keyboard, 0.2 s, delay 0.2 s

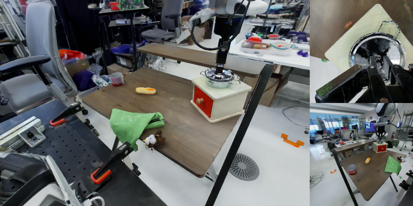R 209 241 517, 0 100 0, 37 0 93, 17. Camera 408, -4 59 81, 100 6 0

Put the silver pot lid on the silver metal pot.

> f2 x17
